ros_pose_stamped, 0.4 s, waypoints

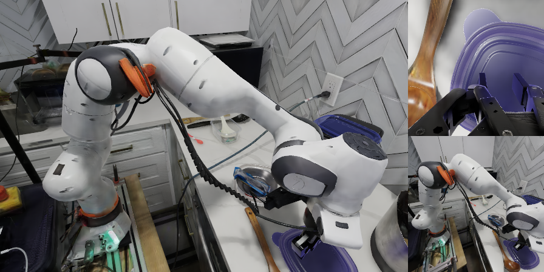R 470 -429 28, -2 2 -100, 100 8 -1, 37. Camera 119 -564 582, 36 74 -57, 90 -44 -2
pose: {position: {x: 0.4702, y: -0.4291, z: 0.0277}, orientation: {x: -0.678, y: -0.735, z: -0.001, w: 0.012}}
gripper: {position: 0.0365}

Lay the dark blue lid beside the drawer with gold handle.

pose: {position: {x: 0.4715, y: -0.4099, z: 0.0452}, orientation: {x: -0.484, y: -0.875, z: -0.002, w: -0.001}}
gripper: {position: 0.0363}
